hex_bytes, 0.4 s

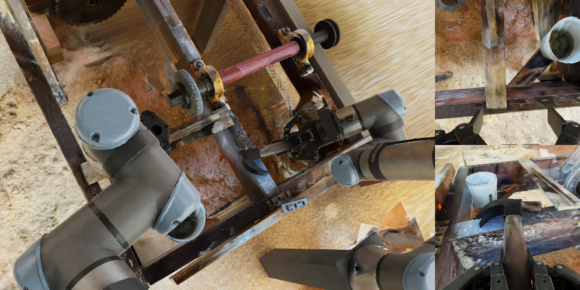R 400 855 254, -76 59 -27, -32 2 95, 31. L -28 728 146, 0 100 -1, 44 -1 -90, 88. Camera 866, 24 93 27, 97 -25 0

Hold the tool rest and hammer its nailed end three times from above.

8078068008008008004B3800800800800800800001
